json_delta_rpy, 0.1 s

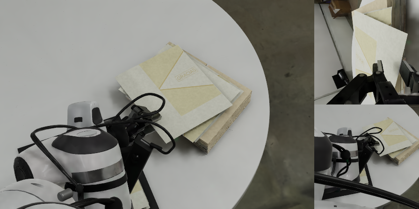R 568 128 86, 49 -71 -50, -26 43 -86, 32. Camera 1 217 1032, 54 -9 -84, -17 -98 0

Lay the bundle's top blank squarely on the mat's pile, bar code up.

{"arm": {"position": {"x": -0.4, "y": 0.1, "z": -0.4}}}
